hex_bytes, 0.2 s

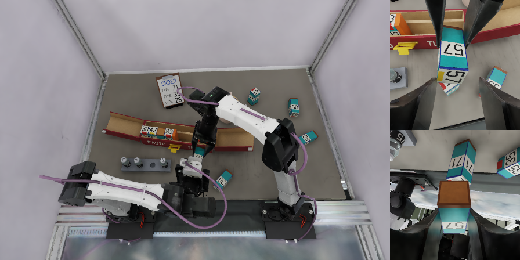R -20 803 351, -26 92 -28, 95 20 -23, 35. L -29 795 278, 22 33 92, 97 -4 -22, 59. Camera 965, -4 87 49, 100 5 0

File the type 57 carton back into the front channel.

7F17F77F17FE80580DBCE77483682F84683C9303D7
